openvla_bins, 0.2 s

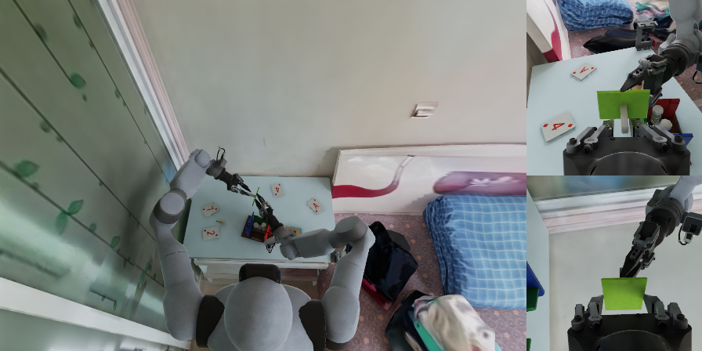R -32 110 1394, -53 -77 34, 18 -50 -85, 59. L -72 87 1394, 72 54 42, -29 80 -53, 22. Camera 1396, -2 -56 -83

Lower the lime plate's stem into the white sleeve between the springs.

128 128 128 128 128 128 127 120 123 124 127 128 129 64
